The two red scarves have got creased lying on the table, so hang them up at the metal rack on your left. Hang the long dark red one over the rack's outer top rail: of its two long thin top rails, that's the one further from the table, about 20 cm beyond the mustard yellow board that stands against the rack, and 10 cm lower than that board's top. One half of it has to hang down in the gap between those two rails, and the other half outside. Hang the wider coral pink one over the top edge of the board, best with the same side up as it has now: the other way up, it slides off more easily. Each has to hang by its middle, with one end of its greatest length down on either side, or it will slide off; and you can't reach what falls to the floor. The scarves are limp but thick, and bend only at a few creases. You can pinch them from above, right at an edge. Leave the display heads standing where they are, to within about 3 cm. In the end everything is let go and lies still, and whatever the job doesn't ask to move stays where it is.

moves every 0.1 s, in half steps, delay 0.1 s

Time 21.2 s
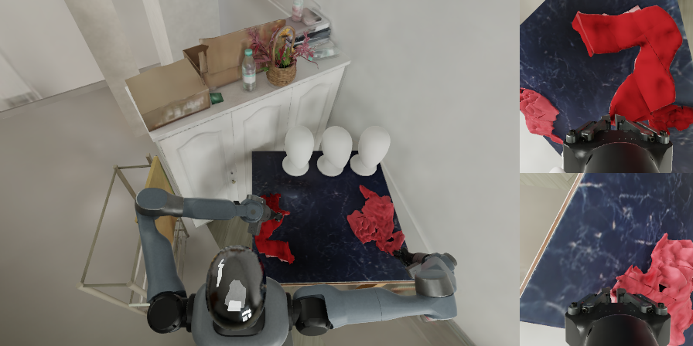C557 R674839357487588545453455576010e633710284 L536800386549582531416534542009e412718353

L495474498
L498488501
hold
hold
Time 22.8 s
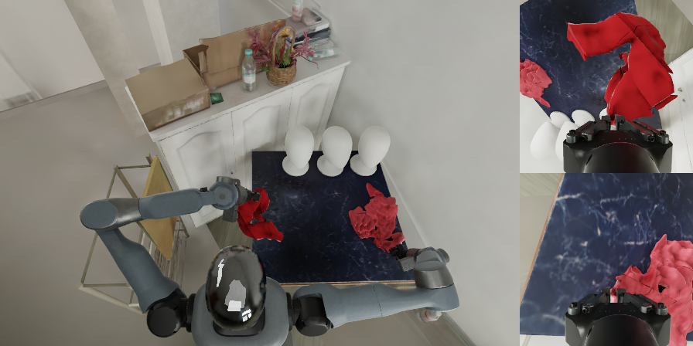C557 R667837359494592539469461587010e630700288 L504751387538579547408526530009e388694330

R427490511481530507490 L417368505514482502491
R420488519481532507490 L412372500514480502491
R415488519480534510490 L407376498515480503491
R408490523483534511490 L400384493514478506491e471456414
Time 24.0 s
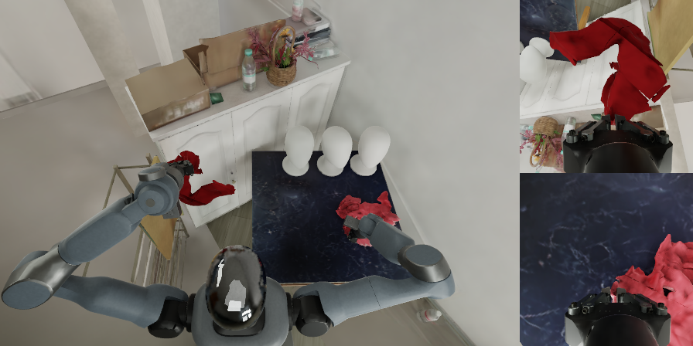C557 R616833377501597523546479586010e626695297 L439685380491562578402507483009e376675278

R405502538502524504491 L368442467512466510491e520480382
R410502535499520503491e479500565 L365462461510464511491
R414502533499518503491e467486576 L360474460508462512491
R423502533500516500491 L362486459506464511491e523502409
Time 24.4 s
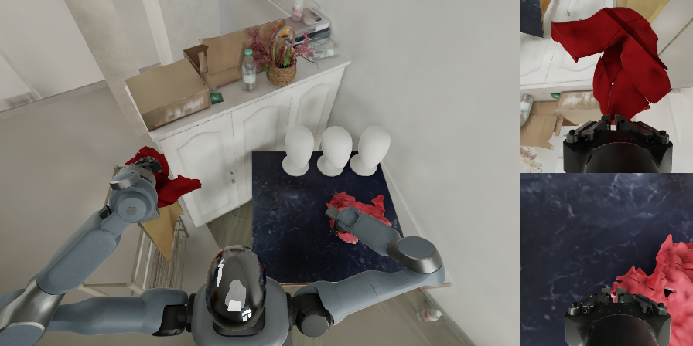C557 R598832385503597523561479577010e624698306 L411677373466554577409502458009e379672258

R425504530500514500491 L360488455505466509491e522504417
R424504532500512500491e456488572 L363492453504466507491
R423502533500512500491e444480579 L371496454505468504491
R426502536501512497491 L382506455503472501491e507518449
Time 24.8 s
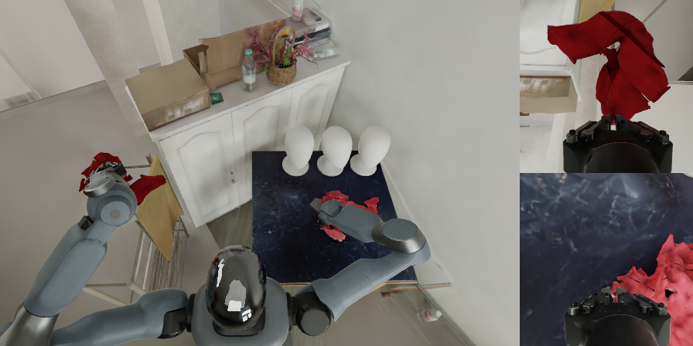C557 R581833392506597523570479569010e614697323 L380675363444550566423499436009e382675243

R428504535501514497491 L387514455502474499491e508518451
R424506532502512495491e423488578 L396520455501476497491
R423506533502510490491e404482585 L404528457499480494491
R425508534503510485491 L408532457497482490491e506518468
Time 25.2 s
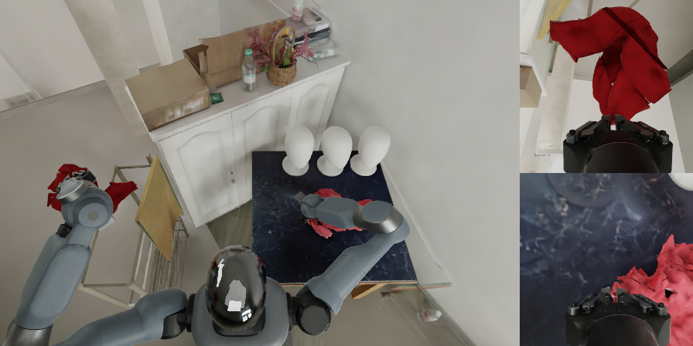C557 R567833398512597523575476562010e601695336 L362679355436551558433500426009e382679236

R425514534505510484491 L408532457498480488491e514508466
R422516531505508484491e371498573 L405530455498478488491
R421514530505508484491e356494565 L406532458498478488491
R431512531504508482491 L419540461496480484491e519492484
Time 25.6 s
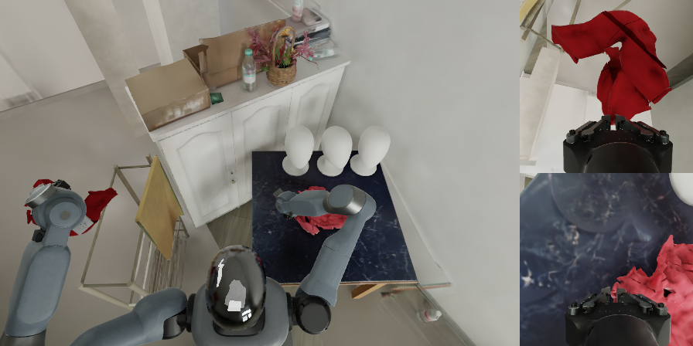C557 R551836403525594524576465555009e578696350 L343686347433558547445504417009e383681232

R431514529504508482491 L429550462493482481491e532476483
R441510526503506485491 L441560465490482480491
R447510520503504489491 L455574474486484478491
R468506517503504494491 L473584482485486476491e523462518
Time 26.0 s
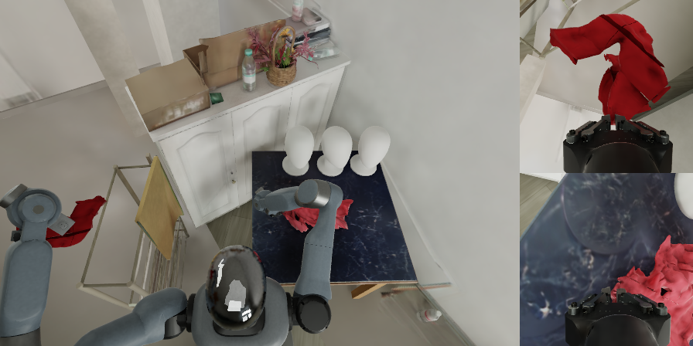C557 R538839407537590524574456551009e559700358 L332702340439572533456505410009e386677231

R476504510501502497491e497530511 L484590486484488474491e531452520
R490502507e517528507 L489590483485488479491
R495504503 L492592488486490482491
L496594493492494488491e509482513
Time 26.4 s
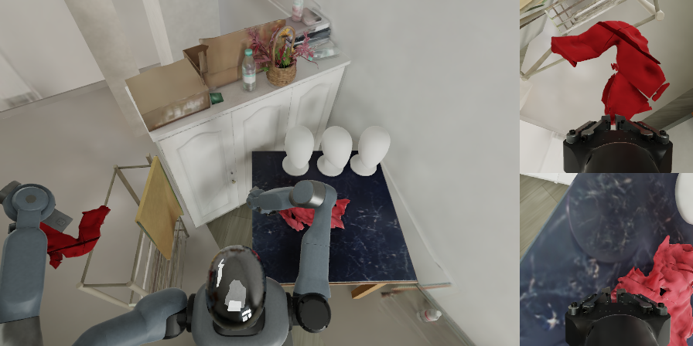C557 R536839408538589524574455550009e557703359 L330718338448582523463502407009e388673234

L500598496494496492491e517478507
Re517514502 L500598491494496497491
Re520516503 L502602495
L508598498496502497491e494504501
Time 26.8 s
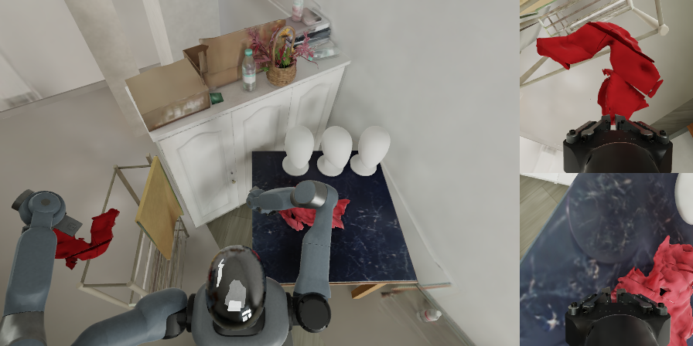C557 R536839409538589524574455550009e559704359 L329737337450584519466501406009e388673236

L512594501e497502504
L513586500498504501491
L523586506499508498491
L531574511499512498491
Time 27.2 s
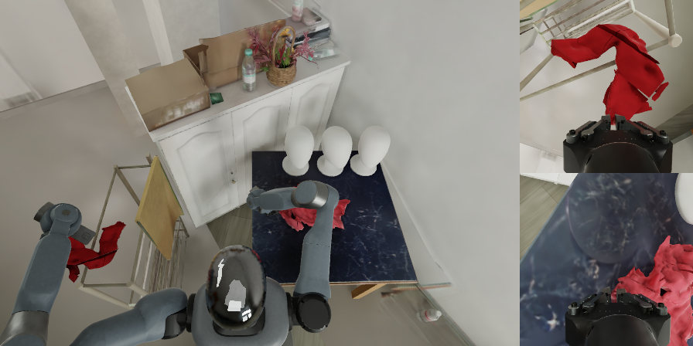C557 R536839409538589524574455550009e560705359 L332755339451585520463501407009e385675236

L532568515500514500491
Re512510501 L533560517500514500491
Re512510501 L533560517499512498491
L527552518500510500491
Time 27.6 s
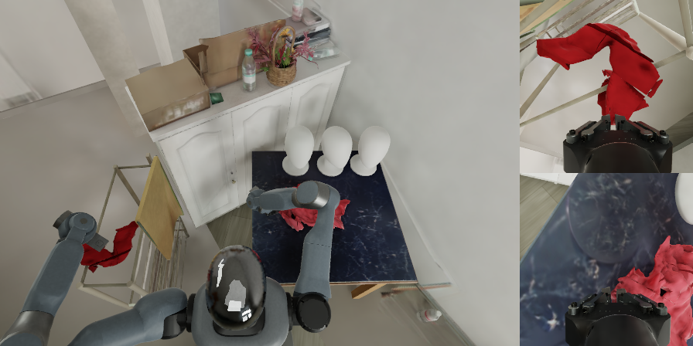C557 R536839409538589524574455550009e560706359 L338767342453584525454501411009e382679237

L523552513499510498491
L516542510499508498491
L508534507
L505522504
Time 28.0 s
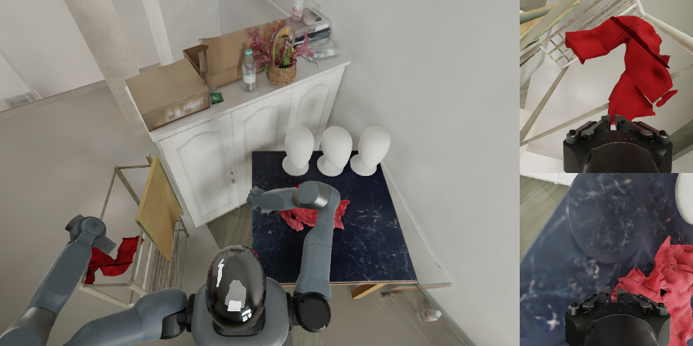C557 R536839409538589524574455550009e561706360 L341775345454585528450501414009e379681239

L504516503500502500491
L501508502
L502506499
hold
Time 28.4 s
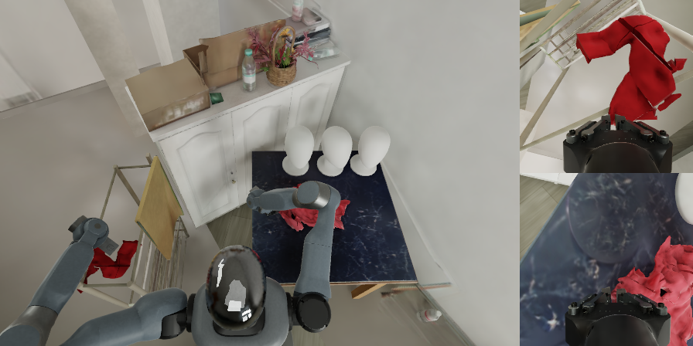C557 R536839409538589524574455550009e561706360 L341777345454584528449501414009e378682240

hold
hold
hold
hold
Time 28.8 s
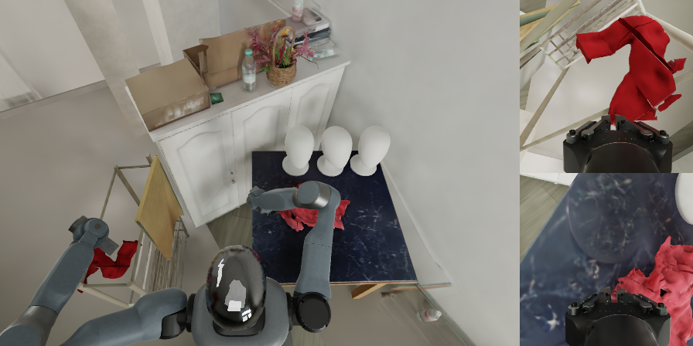C557 R536839409538589524574455550009e561706360 L342777345455585528449501414009e378682240

hold
hold
hold
hold
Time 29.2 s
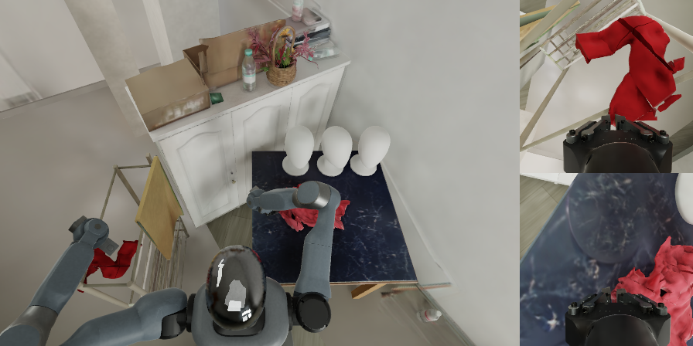C557 R536839409538589524574455550009e561706360 L342777345455585528449501414009e378682240

hold
hold
hold
hold
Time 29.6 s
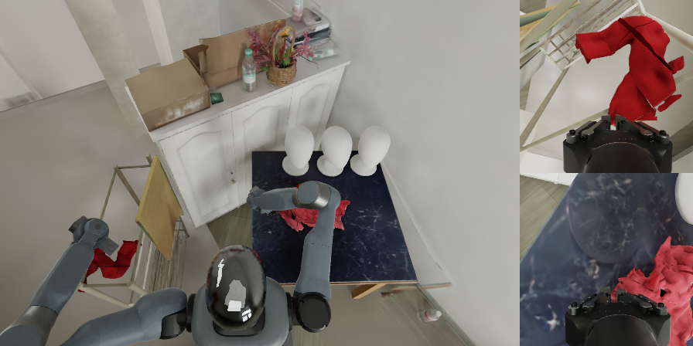C557 R536839409538589524574455550009e561706360 L342777345455585528449501414009e378682240

hold
hold
hold
hold
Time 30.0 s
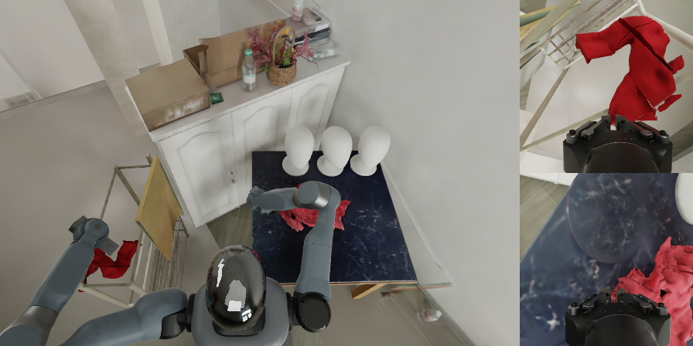C557 R536839409538589524574455550009e561706360 L342777345455585528449501414009e378682240

hold
hold
hold
hold
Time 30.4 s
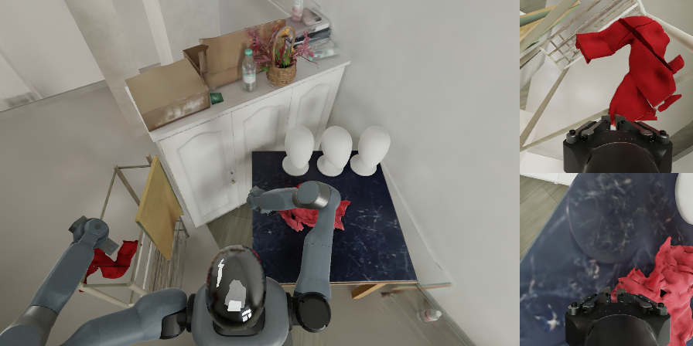C557 R536839409538589524574455550009e561706360 L342777345455585528449501414009e378682240

hold
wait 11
R500500500500500500536 L500500500500500500536
R500500500500500500536 L500500500500500500536
R500500500500500500530 L500500500500500500530
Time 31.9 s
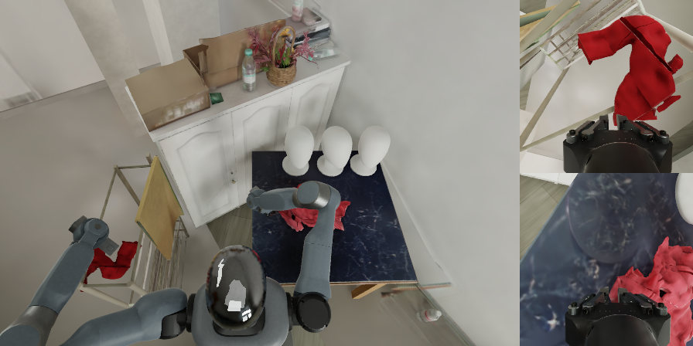C557 R536839409538589524574455550038e561706360 L342777345455585528449501414037e378682240

R500500500500500500511 L500500500500500500512
hold
hold
hold
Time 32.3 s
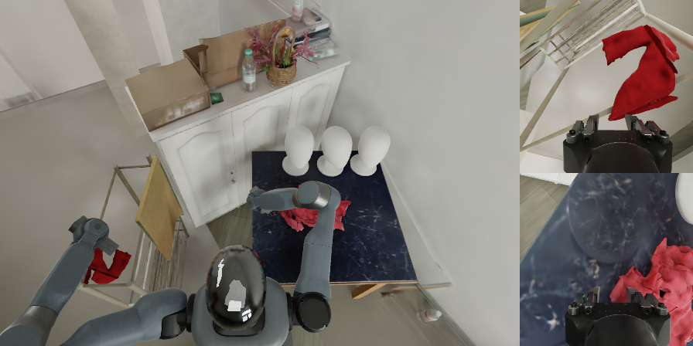C557 R536839409538589524574455550044e561706360 L342777345455585528449501414044e378682240

hold
hold
hold
hold
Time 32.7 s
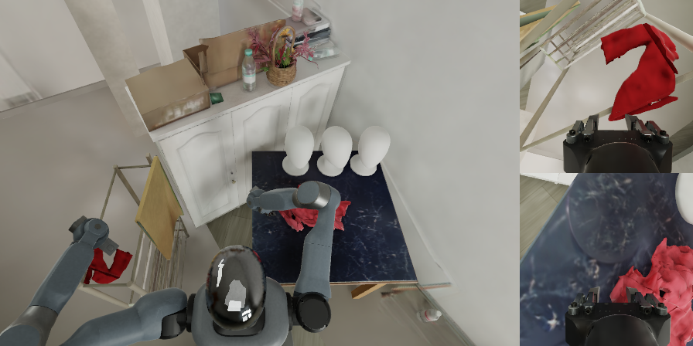C557 R536839409538589524574455550044e561706359 L342777345455585528449501414044e378681240

hold
R497490499503500501500 L502488499499500503500
R492482497 L504478498
R481464494506498503500 L506452495500498509500
R474450493508496507500 L509432491498496514500
R485436483508494507500 L524410494498498519500
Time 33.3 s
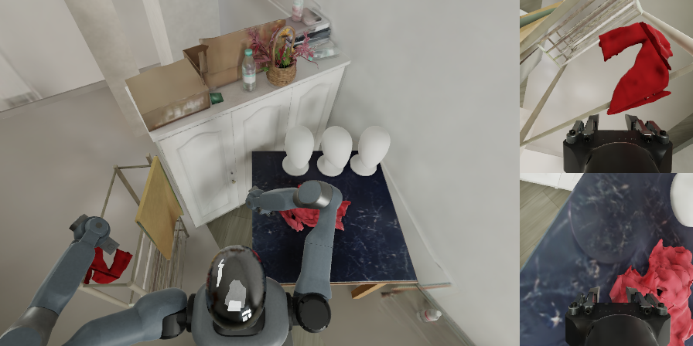C557 R533833407535589528575455549044e563701357 L343769344449582526451498413044e381679238

R497430477509494504500 L533398494499498521500
R523436470506492499500 L554394504502500521500
R545444465504492495500 L569398512505502522500e558442504
R585456463502494490500 L594410526506508520500e566434511
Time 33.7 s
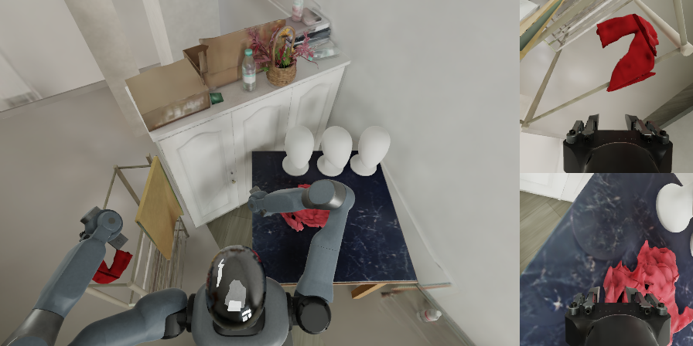C557 R537820402534588534573453550044e570691351 L353748344438573527453492412044e389671238

R603466460499494485500 L610418534506512517500
R618474457496496484500e530444453 L623436542507518514500
R618474457496496484500e518440452 L630448548508522512500e562450520
R624470461495496482500 L634476550505524506500e563448531
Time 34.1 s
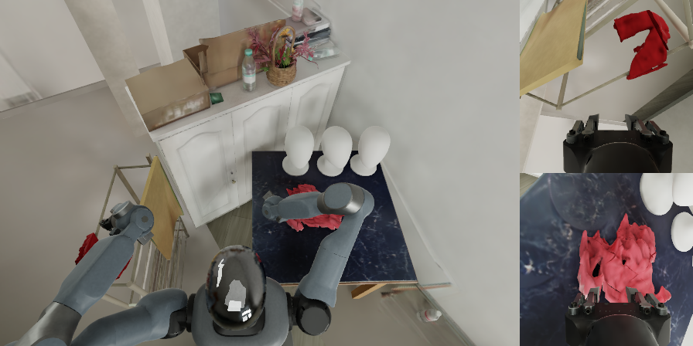C557 R559814395542584534565446553044e579682342 L378734353435566538444493417044e399661242

R621474456494498483500 L633492553505524504500
R618474455494500485500e519454450 L635522552499526498500
R617472456494498485500e503448449 L635540552496528493500
R620466458495498482500 L633558548495526487500
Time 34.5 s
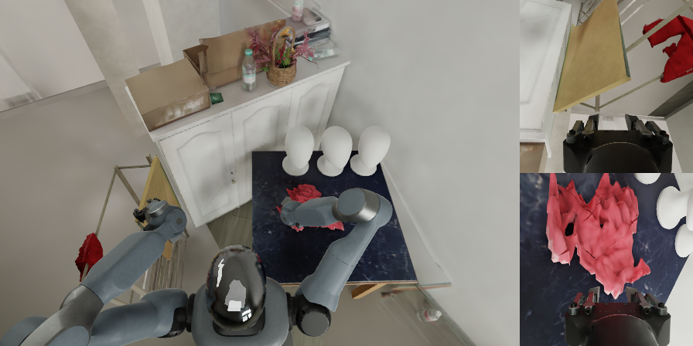C557 R587807386552579532556440557044e586672331 L409738365447567552428497430044e407652255

R620468454494502483500 L632568547494526483500
R613468453494504485500e502462452 L628572540492524480500
R608466456495502487500e484456456 L626570539492520475500e487500601
R591468462495502487500 L622564536492518472500e482508601
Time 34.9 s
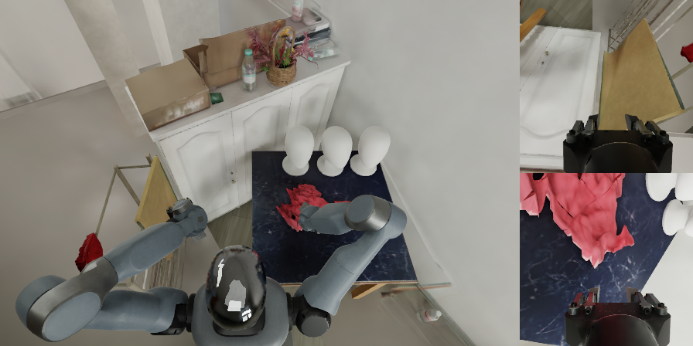C557 R610801377560574528550437559044e587665322 L435752373467577555418506443044e408650273

R574476464497504490500 L619562535492518472500
R548484475497502495500e466474491 L614556533494516471500
R532490479498502496500e445474503 L611554533496512471500
R518488495 L609550532496510471500
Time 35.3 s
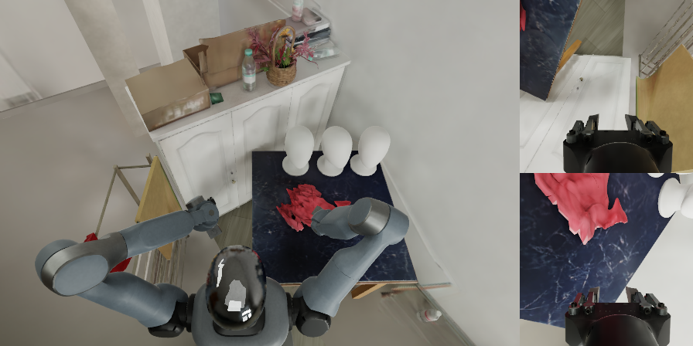C557 R618798373564572527548436559044e583661319 L456763380488582555416521451044e406653289

R506496495 L606550531494510471500e491534597
Re446488517 L600552532495506473500e494540598
Re429486523 L599556530495504473500
R504498500 L595562527494504476500
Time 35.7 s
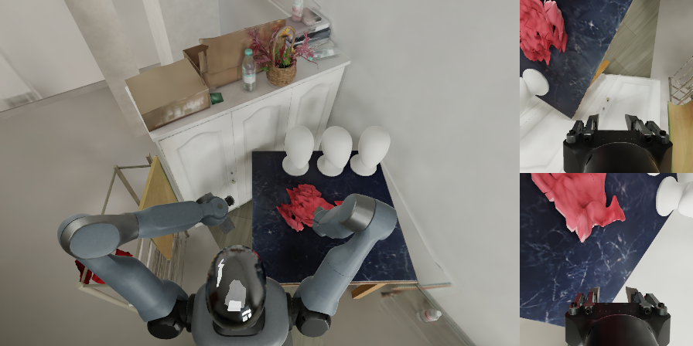C557 R619798373564572527548435559044e576659321 L477773386507584553419536454044e407659308

R504500498 L591566527493504479500
Re460496514 L588572527494504483500
Re450494517 L587576525495502487500
L588580522495500491500
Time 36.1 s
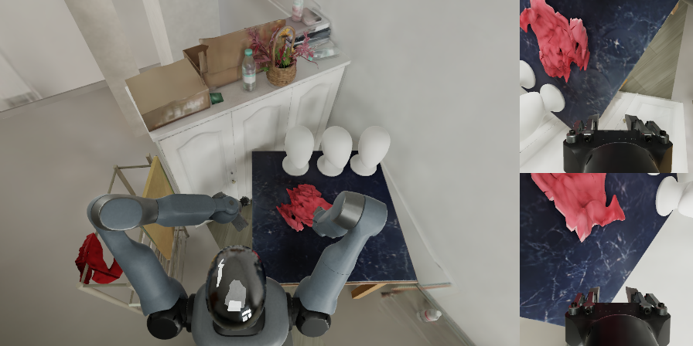C557 R619798373564572527548436560044e571658323 L498790392520584550423545454044e417669329

L588580522495502494500
L589580524
L587580525
L590578521e570584570
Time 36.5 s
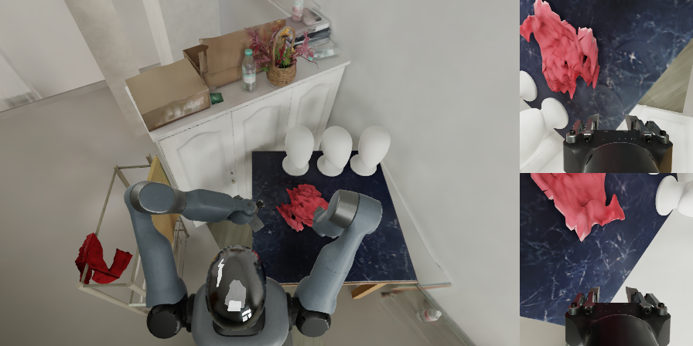C557 R619798373564572527548436560044e569658323 L513804396522585548424546455044e429680342

L586574523e563592562
L574564516
L561552514
L542532512
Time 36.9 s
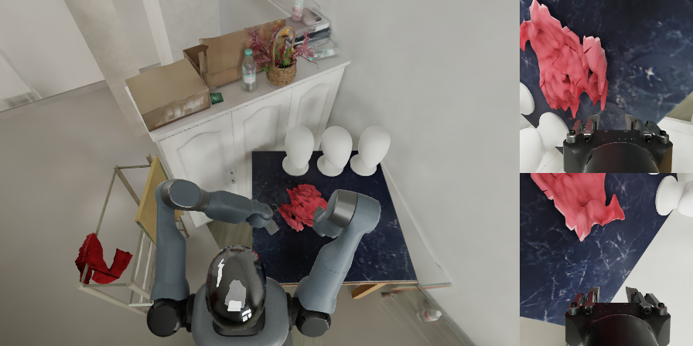C557 R619798373564572527548436560044e568658323 L528817399522585548424546455044e441694352

L528522506
L515510503
Re491500505 L508504498
Re491500505 L504500500
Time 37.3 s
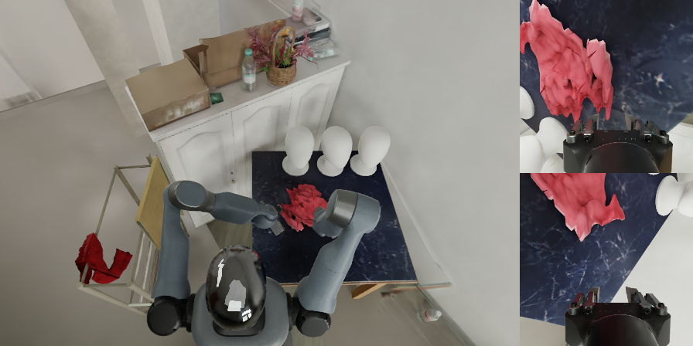C557 R619798373564572527548436560044e567658324 L531820400522585548424546454044e443700355

hold
hold
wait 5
L503510505
L506518511
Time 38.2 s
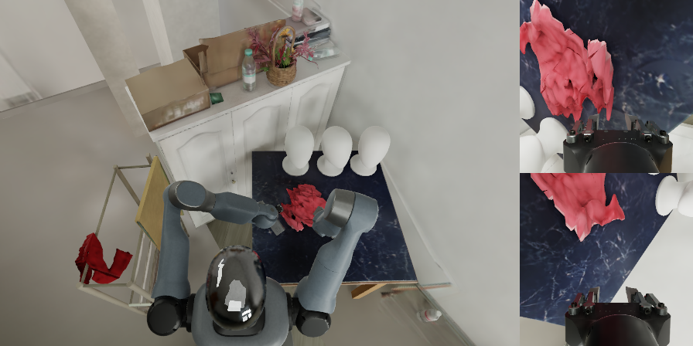C557 R619798373564572527548436560044e567658324 L531821400522585548424546455044e443703356

L510540524503500501500
L514556536
L511566535500500500500
L513560538502502499500
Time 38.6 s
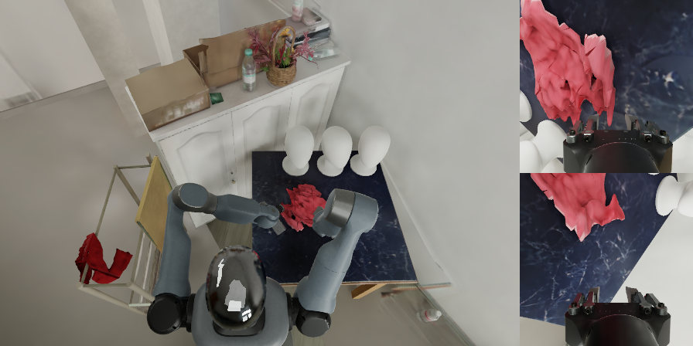C557 R619798373564572527548436560044e567658324 L534831406522584550423546457044e443715358

L511546530
L508538520
L507520514
L502514508
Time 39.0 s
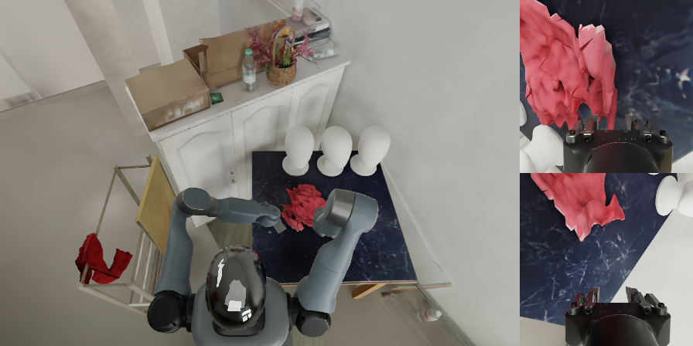C557 R619798373564572527548436560044e567658324 L536839411523584550423547457044e443726360

L501504506e491522500
Le491518500
hold
hold
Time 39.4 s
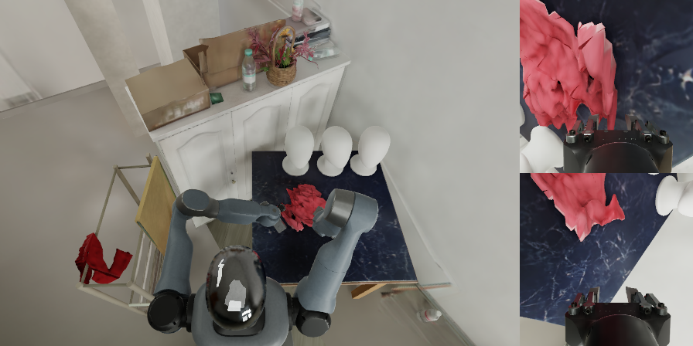C557 R619798373564572527548436560044e567658324 L536839411523583550423547457044e442729360

hold
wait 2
L500500500500500500460
L500500500500500500460
L500500500500500500466
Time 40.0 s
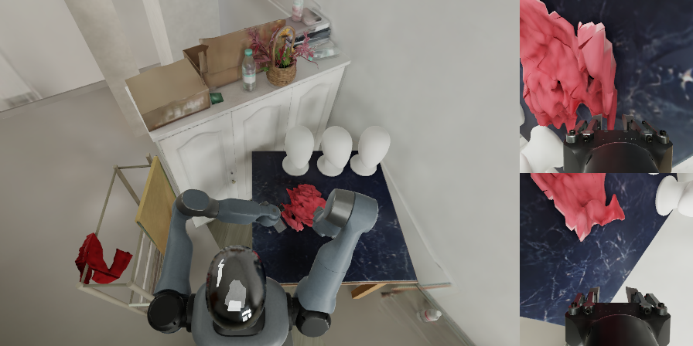C557 R619798373564572527548436560044e567658324 L536839411523584550423547457012e442730360

L500500500500500500486
L500500500500500500490
L500500500500500500490
L500500500500500500490
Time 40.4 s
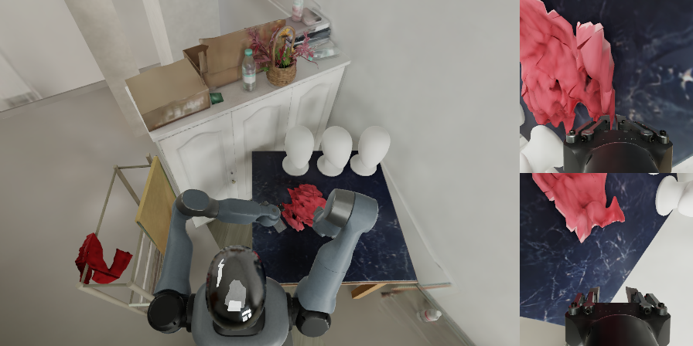C557 R619798373564572527548436560044e567658324 L536839412523584550423547457010e441729360

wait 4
L498490496
L495478494498502501490
L486448491498504505490
L479426490497504508490e469462496
L479408490500504509490e468456494
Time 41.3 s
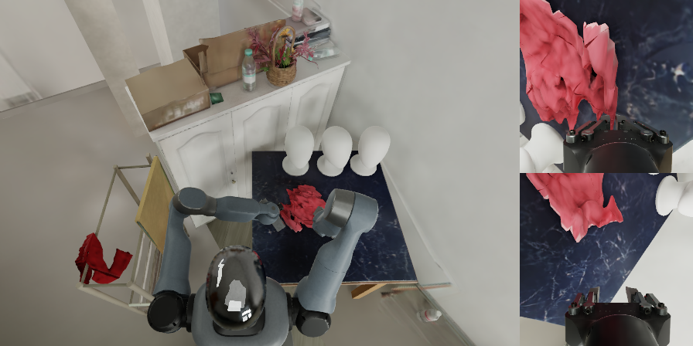C557 R619798373564572527548436560044e567658324 L532828410520585548420542458010e438721359

L477408490501504511490
L478406489503504514490
L474406489502502517490
L475408486503502519490e497442486
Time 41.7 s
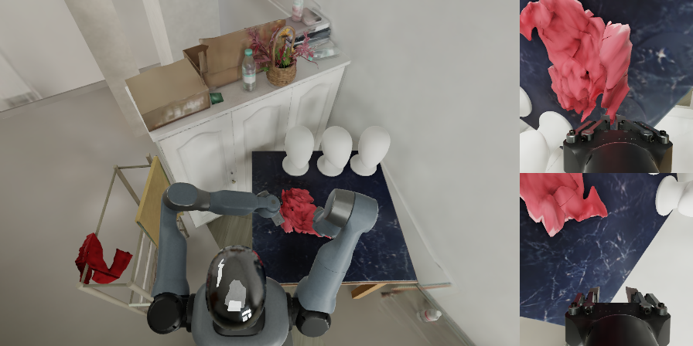C557 R619798373564572527548436560044e567658324 L526812408512587548416534458010e436711357

L475408486503502519490e497450486
L482434487502502512490
L488450495504502507490
L492480493
